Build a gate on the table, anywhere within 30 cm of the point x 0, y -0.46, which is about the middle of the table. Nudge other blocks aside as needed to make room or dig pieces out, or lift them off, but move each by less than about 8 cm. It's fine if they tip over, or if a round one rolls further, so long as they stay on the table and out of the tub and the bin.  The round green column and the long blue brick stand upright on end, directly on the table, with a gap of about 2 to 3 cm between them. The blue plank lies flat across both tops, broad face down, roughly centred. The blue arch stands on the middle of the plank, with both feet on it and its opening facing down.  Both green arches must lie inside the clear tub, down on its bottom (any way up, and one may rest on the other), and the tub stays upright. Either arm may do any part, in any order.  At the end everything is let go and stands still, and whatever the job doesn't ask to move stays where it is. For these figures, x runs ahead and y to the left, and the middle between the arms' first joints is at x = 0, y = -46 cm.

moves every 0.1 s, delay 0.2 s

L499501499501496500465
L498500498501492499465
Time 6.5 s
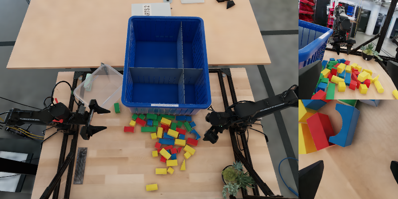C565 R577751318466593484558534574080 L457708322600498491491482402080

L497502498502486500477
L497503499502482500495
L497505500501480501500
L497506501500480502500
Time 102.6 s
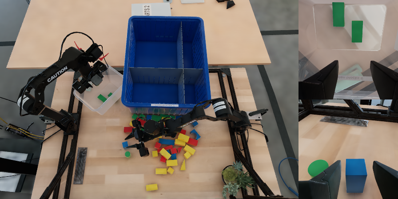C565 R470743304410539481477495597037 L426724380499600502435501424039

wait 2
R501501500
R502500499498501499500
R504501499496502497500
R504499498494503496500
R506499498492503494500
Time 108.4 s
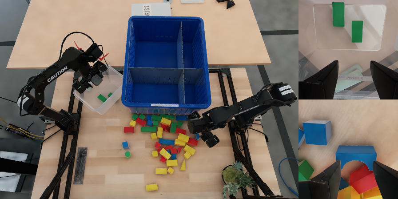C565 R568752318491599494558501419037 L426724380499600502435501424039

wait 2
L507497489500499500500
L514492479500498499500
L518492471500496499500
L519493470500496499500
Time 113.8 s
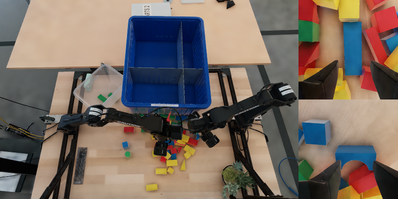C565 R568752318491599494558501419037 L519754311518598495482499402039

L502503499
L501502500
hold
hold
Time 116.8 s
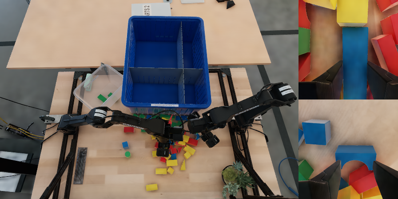C565 R568752318491599494558501419037 L521764310519598495483498402027

L501493500
L502486500
L503481500
L503479500
L502481500
L501489499
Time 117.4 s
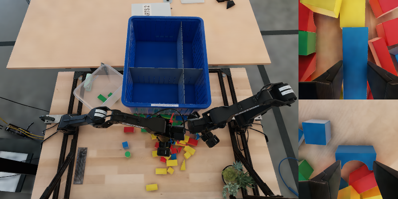C565 R568752318491599494558501419037 L523757310519598495483498402027

L500496500
hold
hold
hold
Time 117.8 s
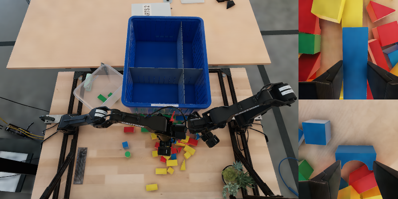C565 R568752318491599494558501419037 L523755310519598495483498402027

L498500499500501501490
L493496497500506501490
L486491495501511501490
L477488491501517501490
L469485489501522501490
L462484488501526501490
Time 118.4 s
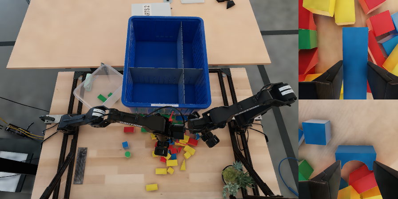C565 R568752318491599494558501419037 L518752309516598493470498405027

L457484488501528501490
L452486489500529501490
L449488491500530501490
L447491491499530500490
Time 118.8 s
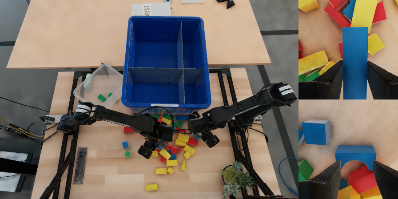C565 R568752318491599494558501419037 L505746305512599488441498420027

L448493493499529500490
L450496495499527499490
L455498497499523499490
L463500498499519499490
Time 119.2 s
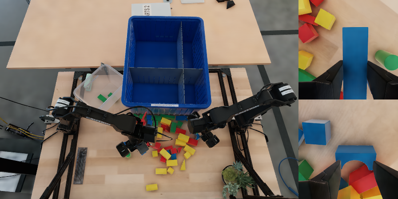C565 R568752318491599494558501419037 L483741301505598482411496454027

L473501499499514499490
L483501500499509499490
L493501500500504500490
hold
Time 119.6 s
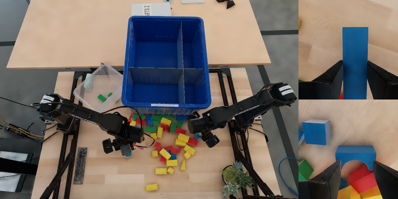C565 R568752318491599494558501419037 L472741300503598480404497474027

hold
hold
hold
L500507500
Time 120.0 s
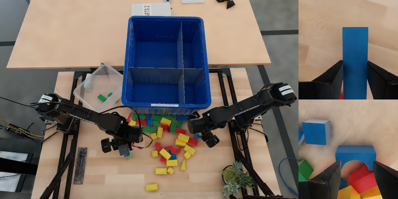C565 R568752318491599494558501419037 L471741300502598480403497475027

L501514500501500500490
L500512500
L501509500
L500509500
L500507500
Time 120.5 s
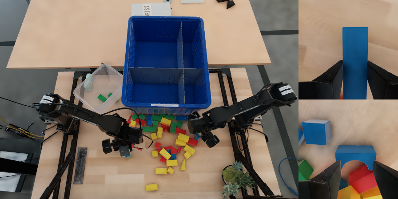C565 R568752318491599494558501419037 L471745300502598481403497475027

L500507500
L500506500
L500506500
L500504500
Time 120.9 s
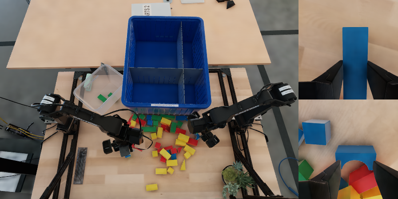C565 R568752318491599494558501419037 L472748300502598481403497475027

L500504500
L500504500
L500506500
L500505500
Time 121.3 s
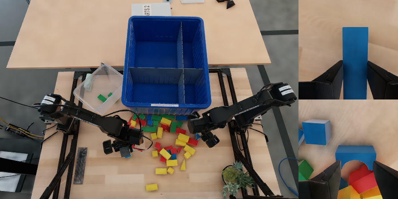C565 R568752318491599494558501419037 L472749300502598481403497475027

L499503500
hold
hold
hold
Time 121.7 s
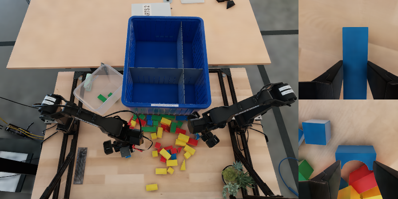C565 R568752318491599494558501419037 L472750300503598480403498475027

L500501500501500500514
L499501500501500500511
L500500500500500500510
hold
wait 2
